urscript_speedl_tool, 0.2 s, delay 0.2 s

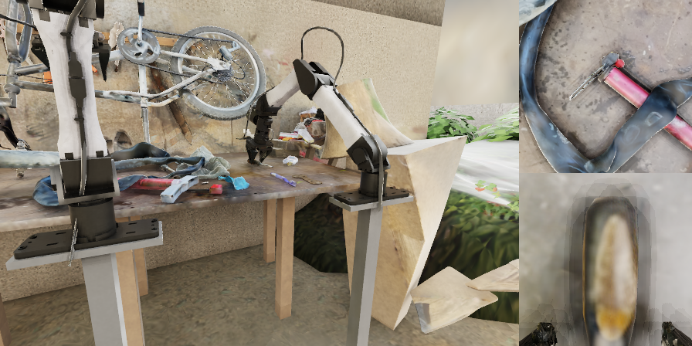R -14 184 1077, -20 94 29, 83 0 56, 50. L -424 -96 637, -18 88 45, 92 -2 40, 94. Camera 207, 0 22 98, 100 0 0

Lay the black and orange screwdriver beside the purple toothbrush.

speedl(in_tool([0.000, 0.000, 0.000, 0.00, 0.00, 0.00]), a=5) # right
rq_move(120) # right
speedl(in_tool([0.000, 0.000, 0.000, 0.00, 0.00, 0.00]), a=5) # left
rq_move(0) # left
